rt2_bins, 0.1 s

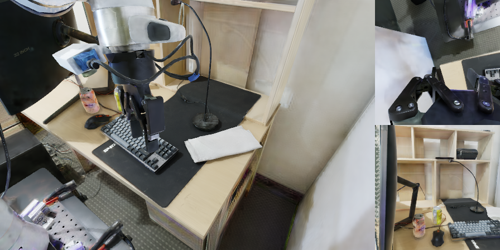R 275 -227 348, -20 -20 -96, 30 92 -26, 68. Camera 96 -457 623, 62 44 -65, 58 -81 0

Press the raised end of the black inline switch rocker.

0 135 133 125 129 126 122 135
